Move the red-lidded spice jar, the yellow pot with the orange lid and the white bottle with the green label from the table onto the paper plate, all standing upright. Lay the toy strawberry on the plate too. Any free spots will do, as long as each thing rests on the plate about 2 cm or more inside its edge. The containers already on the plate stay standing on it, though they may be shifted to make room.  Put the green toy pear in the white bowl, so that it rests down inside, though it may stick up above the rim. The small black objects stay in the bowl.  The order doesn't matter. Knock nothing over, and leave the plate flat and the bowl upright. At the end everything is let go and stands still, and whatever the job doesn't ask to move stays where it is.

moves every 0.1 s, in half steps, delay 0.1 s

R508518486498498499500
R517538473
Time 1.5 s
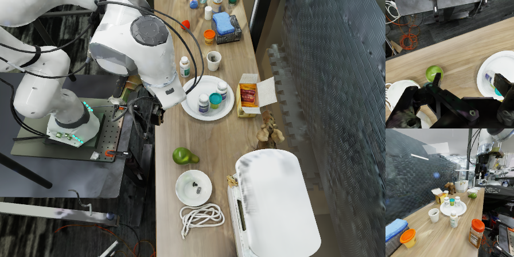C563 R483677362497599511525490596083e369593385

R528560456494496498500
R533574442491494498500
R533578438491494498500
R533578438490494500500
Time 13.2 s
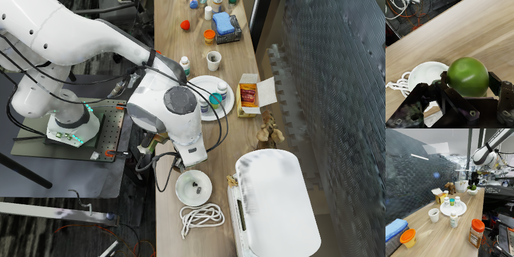C563 R500703330502600501539498592064e398594378

R507496423498464506490
R515518422498464506490
R518526429500468507490
R517546443501480506490
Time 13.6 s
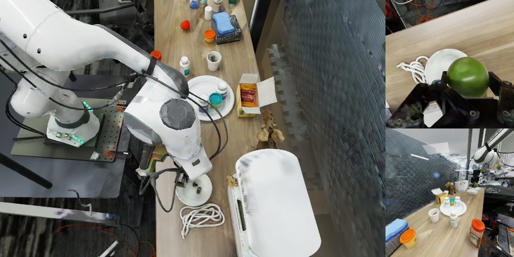C563 R500701319502600500520500598064e400595376

R516556462499490504490
R516558475
R516552485
R516544489
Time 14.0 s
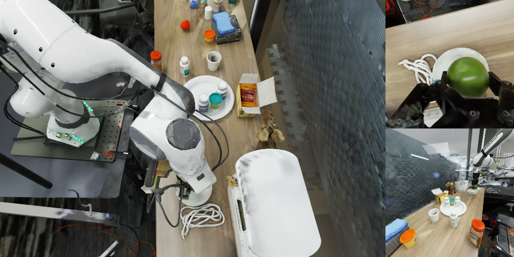C563 R501708313500600500514500599064e407597373

R512534491
R508528493
R506520495
R505520496
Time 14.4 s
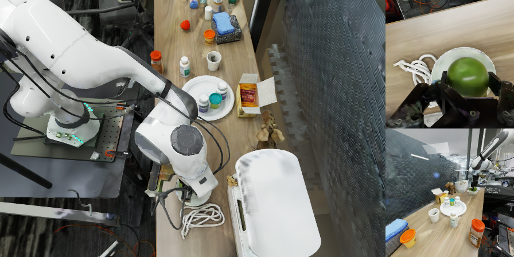C563 R502714313500600500514500599064e410598372

R505520496
R504522498
R502522497
R502518497
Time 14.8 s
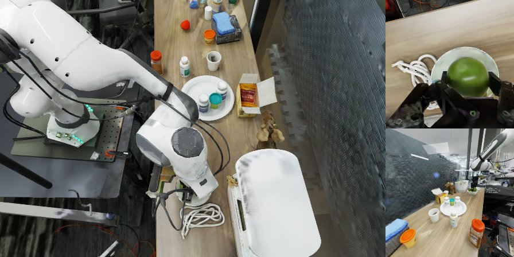C563 R502716312500600500514500599064e412599371

R502512497
R504506498
R503504500
R503502500
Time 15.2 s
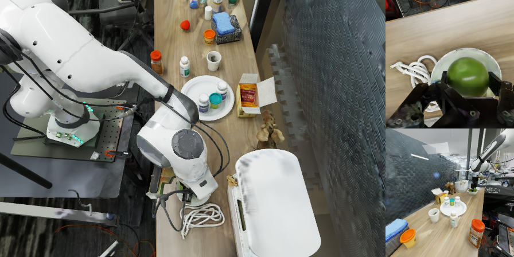C563 R502718312500600500514500599064e413599371

R502504501
R502502501
hold
hold
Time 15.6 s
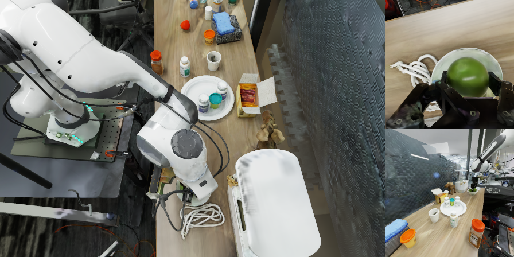C563 R502718312500600500514500599064e413599371

hold
R502500501500500500514
R502502501500500500512
R502502501500500500512
